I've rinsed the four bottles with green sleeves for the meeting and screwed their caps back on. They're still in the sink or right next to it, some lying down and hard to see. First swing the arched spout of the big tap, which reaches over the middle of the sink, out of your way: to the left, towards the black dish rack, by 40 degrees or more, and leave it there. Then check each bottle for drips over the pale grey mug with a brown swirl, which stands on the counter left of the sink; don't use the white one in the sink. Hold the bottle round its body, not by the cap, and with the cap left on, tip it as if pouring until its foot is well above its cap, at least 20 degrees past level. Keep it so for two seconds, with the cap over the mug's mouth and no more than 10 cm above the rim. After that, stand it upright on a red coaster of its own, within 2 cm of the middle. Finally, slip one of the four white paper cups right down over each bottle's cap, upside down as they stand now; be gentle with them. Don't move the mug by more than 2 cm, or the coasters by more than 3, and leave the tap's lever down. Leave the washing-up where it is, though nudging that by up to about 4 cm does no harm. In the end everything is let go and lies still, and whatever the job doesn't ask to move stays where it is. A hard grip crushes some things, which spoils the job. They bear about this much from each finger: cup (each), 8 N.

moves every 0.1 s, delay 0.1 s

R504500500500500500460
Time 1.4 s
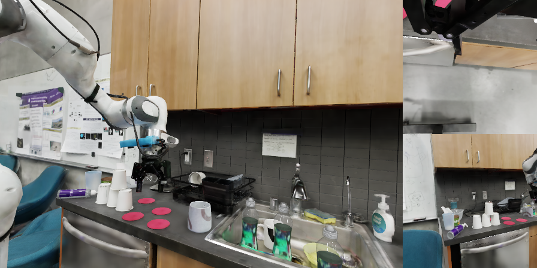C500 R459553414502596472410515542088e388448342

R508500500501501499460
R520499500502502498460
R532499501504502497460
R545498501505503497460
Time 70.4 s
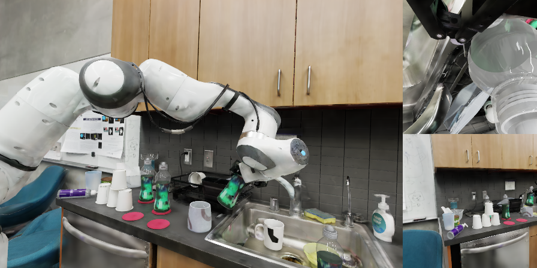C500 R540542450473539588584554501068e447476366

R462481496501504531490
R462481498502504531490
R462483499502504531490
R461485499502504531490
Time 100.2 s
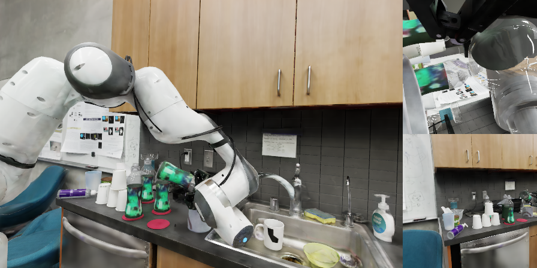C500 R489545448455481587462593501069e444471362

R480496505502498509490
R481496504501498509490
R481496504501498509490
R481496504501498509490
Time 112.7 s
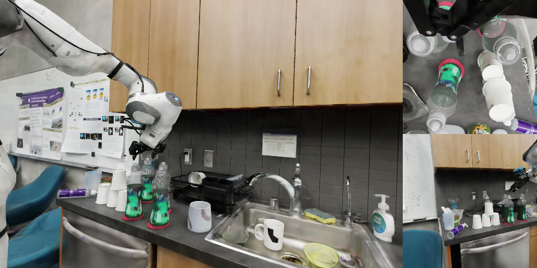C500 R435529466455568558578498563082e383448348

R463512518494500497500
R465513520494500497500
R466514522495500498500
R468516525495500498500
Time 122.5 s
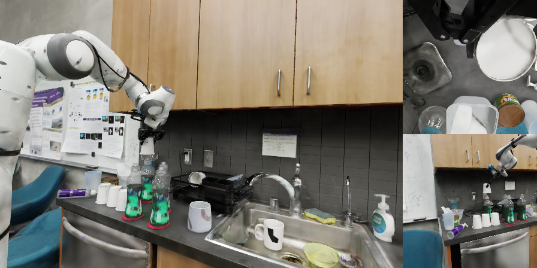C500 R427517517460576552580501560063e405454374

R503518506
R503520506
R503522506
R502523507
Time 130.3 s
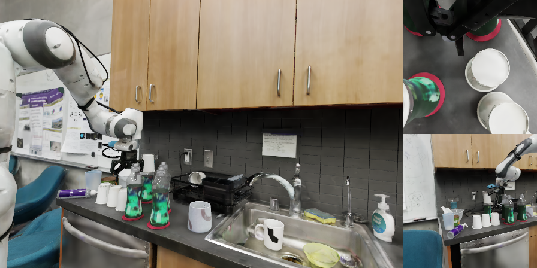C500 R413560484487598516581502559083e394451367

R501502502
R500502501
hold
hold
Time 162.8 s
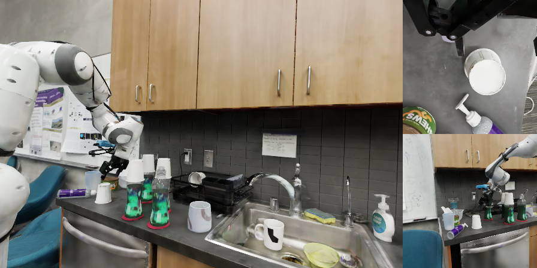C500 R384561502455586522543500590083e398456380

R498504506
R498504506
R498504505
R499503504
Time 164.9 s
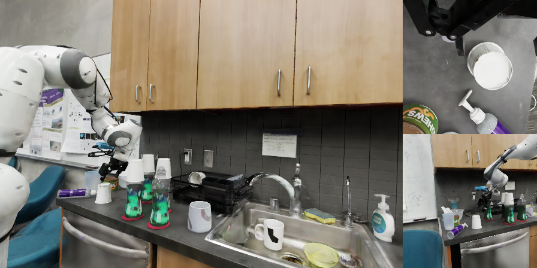C500 R381564505454586523544500590083e398458384

R480538510
R482535510
R486528509
R488522509
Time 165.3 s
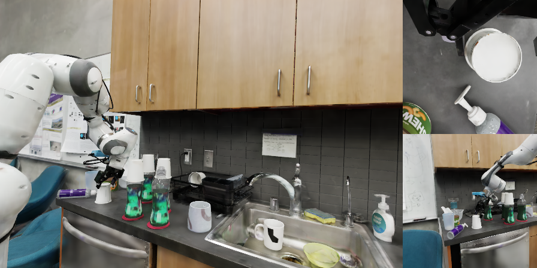C500 R376574507454586523544500590083e399461389

R491515509
R492512508
R495508507500500500480
R496506506500500500480
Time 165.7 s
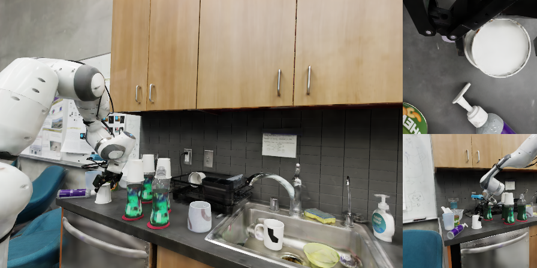C500 R374579508454586523545500590081e400463392

R497504505500500500483
R497504504500500500492
R497504504
R497504503
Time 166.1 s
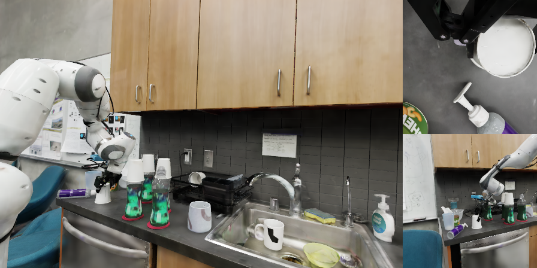C500 R373579509454586523545500590062e400463393

R499500502
R502496501
R507483498
R511471496
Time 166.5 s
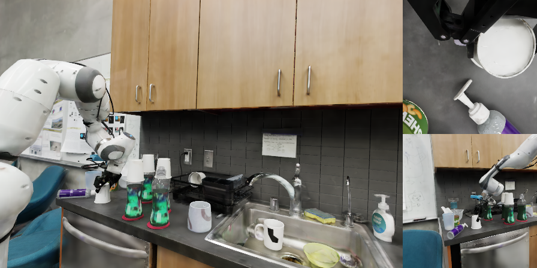C500 R373579510454586523545500589062e400463393

R515454492
R518439486
R515449484
R511465484
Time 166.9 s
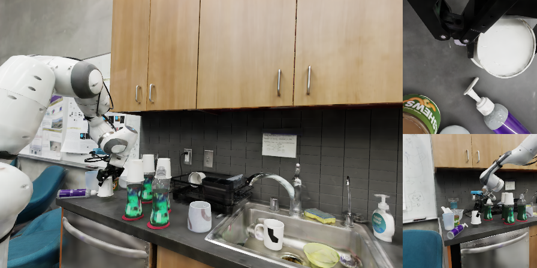C500 R376568511454585525546499589062e399461390

R507484484498498499500
R504497485497498499500
R504501486497498499500
R504501486497498499500
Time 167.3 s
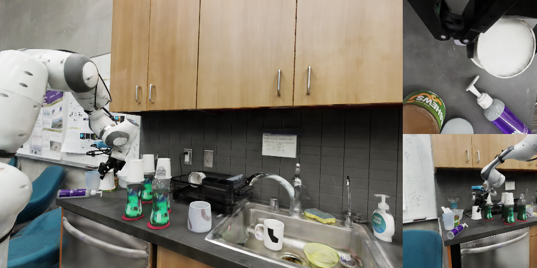C500 R377562510454585525545498589062e398459386

R504499488
R504498491
R502497494
R501497497
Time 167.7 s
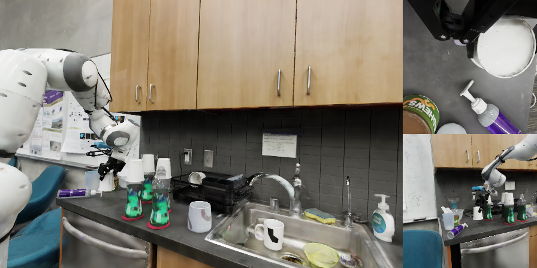C500 R378563508454586523544500590062e398458385

R500498499
hold
hold
hold
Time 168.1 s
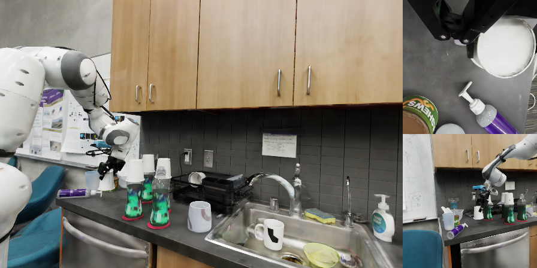C500 R378562507454586522544500590062e398458384

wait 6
R502498500
R505495499
R512486496
R519476493
R525466490
R528460488
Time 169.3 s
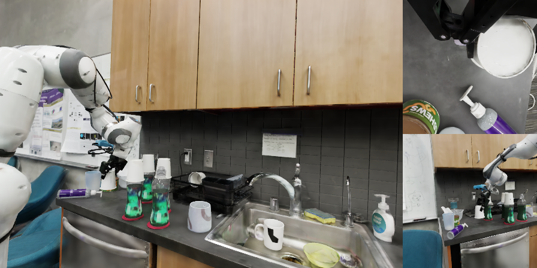C500 R382560506455586522545501589062e398457382

R529458487
R528458486
R528459486502498499500
R527460487502497499500
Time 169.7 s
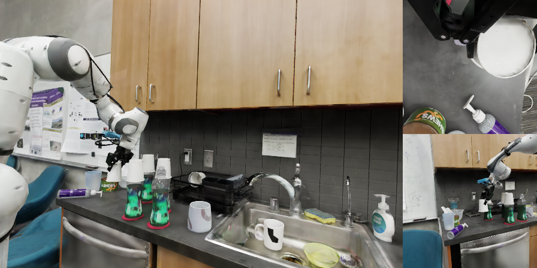C500 R391548502455586523546501589062e397454376

R527461487502497499500
R528461487503497500500
R528462487503497500500
R529462486503498500500
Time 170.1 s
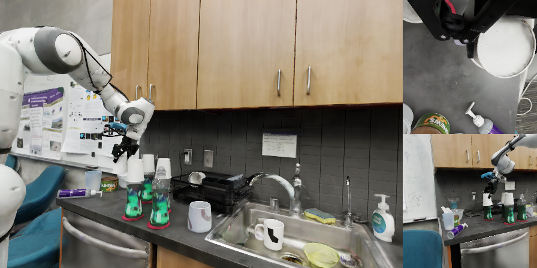C500 R400537498455587523546500589062e396452371

R528462486503498500500
R528462486502498500500
R528463485502497500500
R529464484502497499500
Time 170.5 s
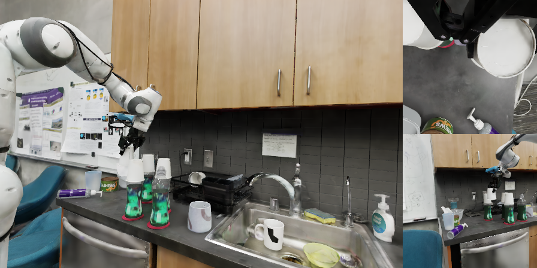C500 R409526493456586524547499588062e396451366

R530467483503497499500
R531468483503498499500
R531471481502498500500
R532472479502498500500
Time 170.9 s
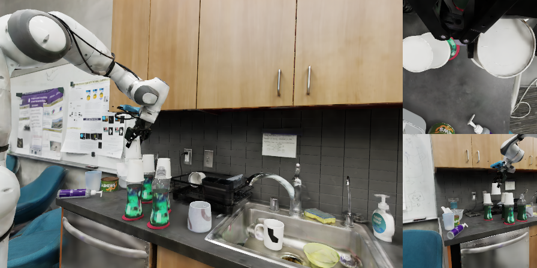C500 R419517487456586525547498588062e396450363

R533476477502497500500
R534478476502497500500
R534482475502497500500
R533485474502497500500
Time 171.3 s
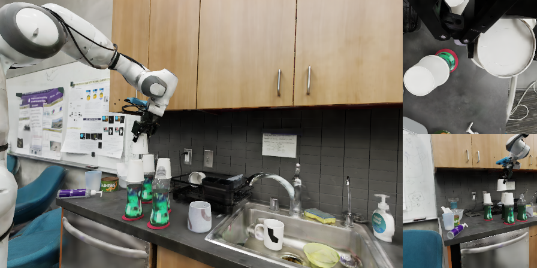C500 R429510479456586525548499588062e396449360

R533489473502497500500
R533491471502497500500
R533494471
R533496470501498500500
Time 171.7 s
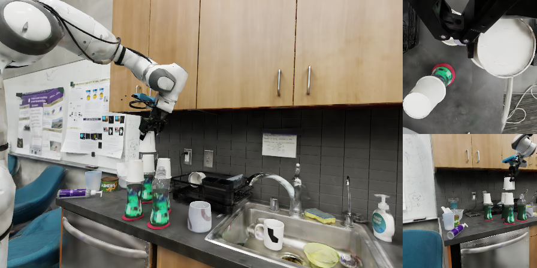C500 R440508470456586525548499588062e397449358

R532499470
R532501470
R531505473501497500500
R531508475501497500500
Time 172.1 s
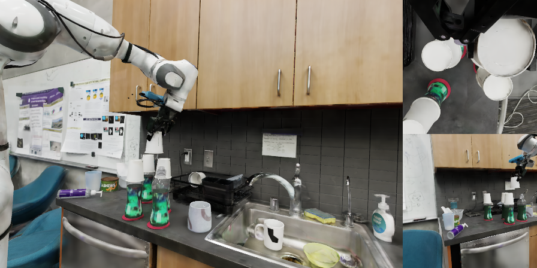C500 R450508459455586525549500587062e398449356

R526511479501497500500
R522515483501497501500
R515519490501497501500
R510521495501497501500
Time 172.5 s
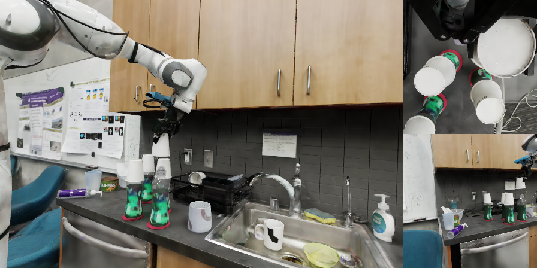C500 R458510451455586524549501587062e399449356

R505521500501497500500
R503521503502497499500
R503521505503497499500
R504522506503498498500
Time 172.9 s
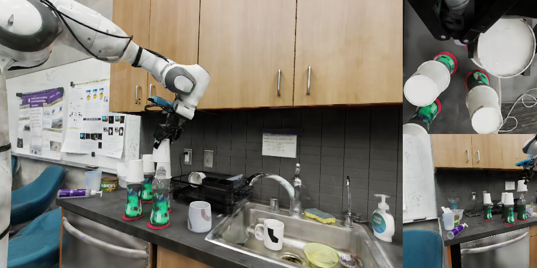C500 R459516449453585522548504588062e400449356

R504522507503498498500
R504523507503498498500
R504523508503498498500
R504523508504498497500
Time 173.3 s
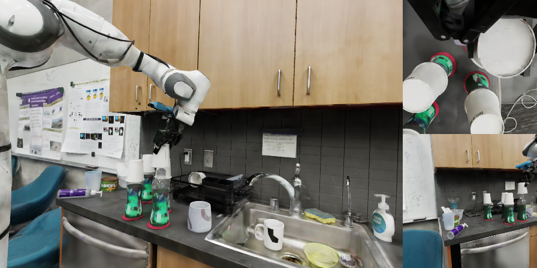C500 R459521448453585522548504588062e401449357

R504523508504498497500
R503522508504498497500
R502522509503498498500
R502521509503498498500
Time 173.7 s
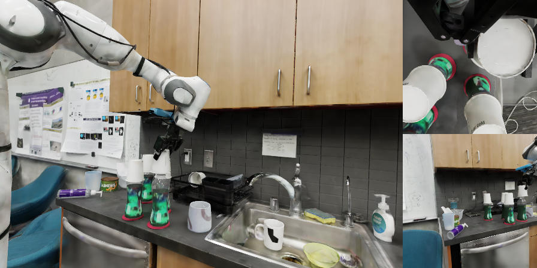C500 R460527448453585522548504588062e401449357

R502517510503498498500
R502515510504499498500
R502514510504499498500
R501514509504499498500
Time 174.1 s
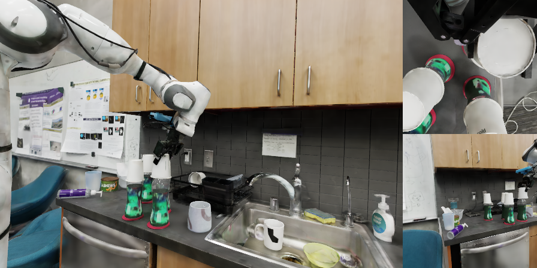C500 R460531448453585522548504588062e402450358

R501512510504498498500
R500512510504498498500
R500512510504498498500
R501511510504499498500
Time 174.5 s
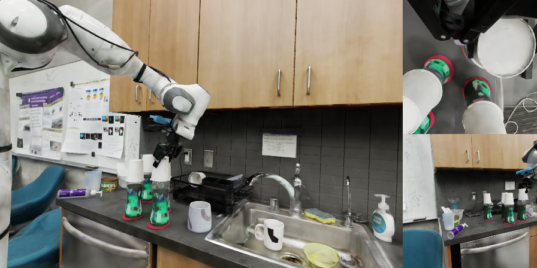C500 R460533447453586521548504588062e402450358

R501509510504499498500
R501507510504499498500
R501505510504499498500
R501504511504498498500
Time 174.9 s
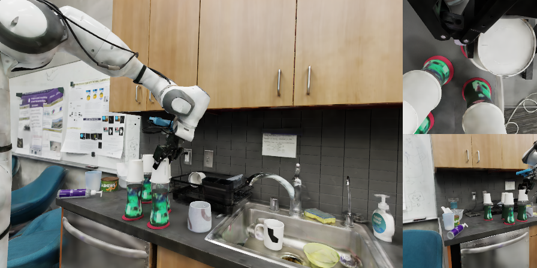C500 R460535447453586522548504588062e402450358

R501504511504498498500
R500503509503499499500
R500502507
R500501504
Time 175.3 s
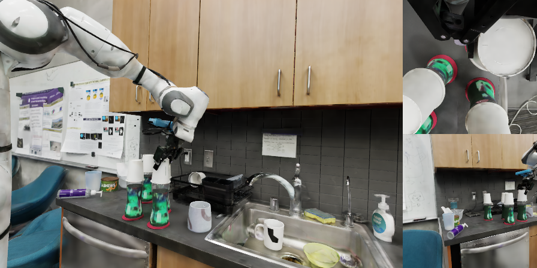C500 R460536449454586523547501588062e402450358

hold
hold
hold
hold
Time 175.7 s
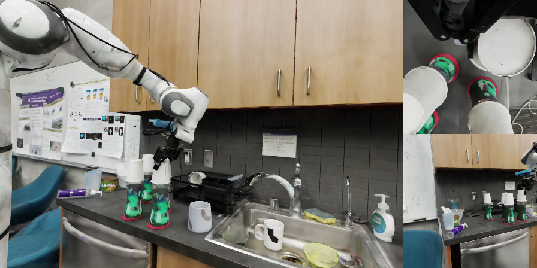C500 R460536450454586524547500589062e402450358

R501499500500500500521
R501499500500500500521
R501499500500500500517
R501499500500500500508
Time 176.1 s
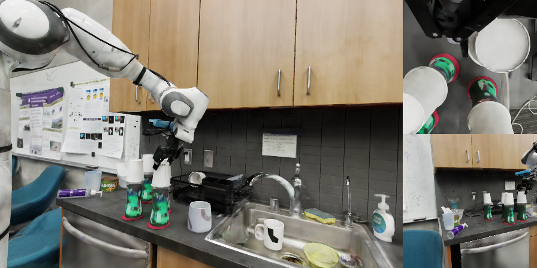C500 R460536450454586524547500589078e402450358

hold
R501499499
R503495498
R504492498
R510482495
R514473491
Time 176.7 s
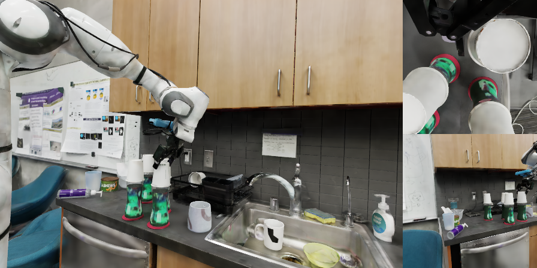C500 R460535450455586524547500588082e402450358

R518464487
R520458483
R514456478
R507456474497499501500
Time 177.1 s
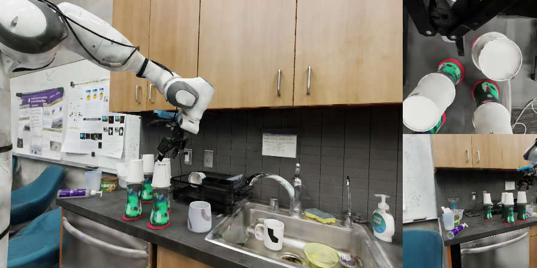C500 R466526448455585527547497588082e402450357

R499458470497499501500
R494458467496499500500
R493470473496499500500
R494481480496500500500
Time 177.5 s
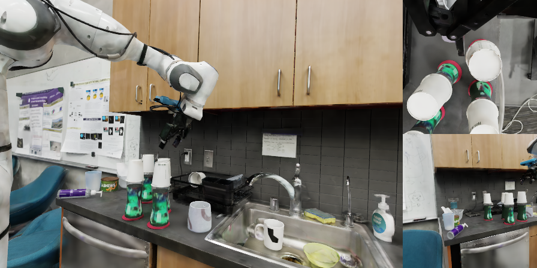C500 R467514443455585527546497589082e401449355

R495492486496500501500
R496499489495501501500
R497501490495501501500
R497501490495501501500
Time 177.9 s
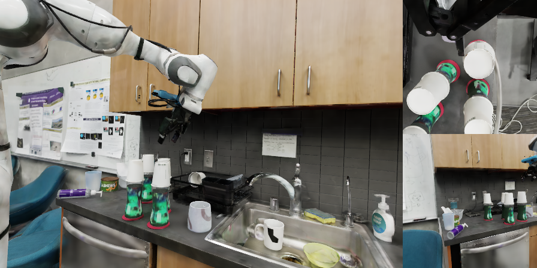C500 R466510441455585527546496589082e400449353

R498500492496501501500
R499499495
R500498497
R500498499
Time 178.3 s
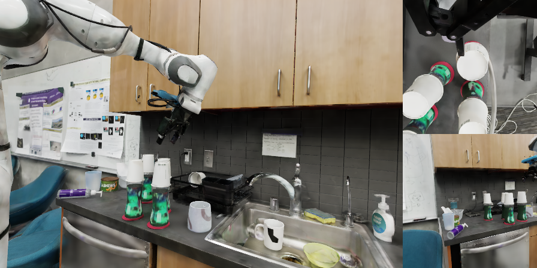C500 R465511439454586524547500588082e400449353

R500498500
hold
hold
hold
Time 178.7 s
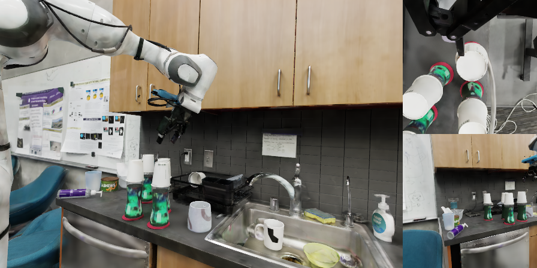C500 R465510439454586524547501588082e400449353

hold
hold
hold
hold
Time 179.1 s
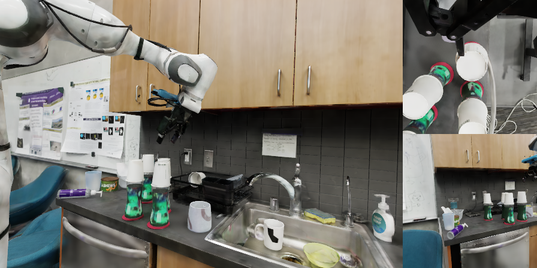C500 R465510439454586524547501588082e400449353

hold
hold
hold
hold
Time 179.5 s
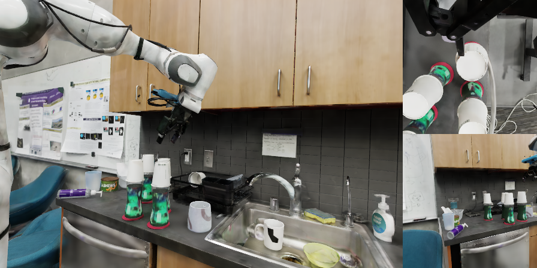C500 R465510439454586524547500588082e400449353

hold
hold
hold
hold
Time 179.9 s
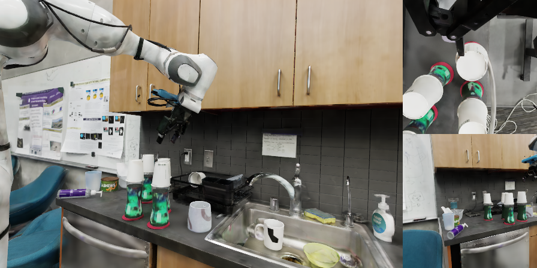C500 R465510439454586524547500588082e400449353

done
